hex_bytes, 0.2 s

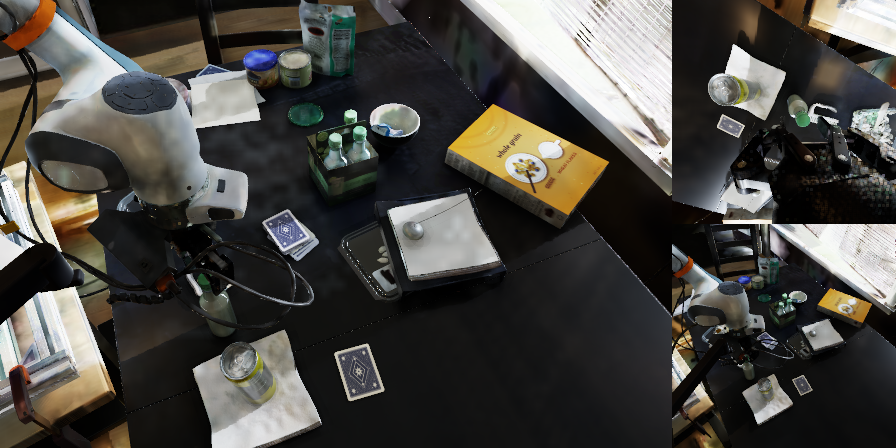R -203 668 415, 0 100 -2, -75 1 67, 60. Camera 844, 0 79 61, 100 1 0

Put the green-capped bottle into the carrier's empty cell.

7FF7FB85E800800800530
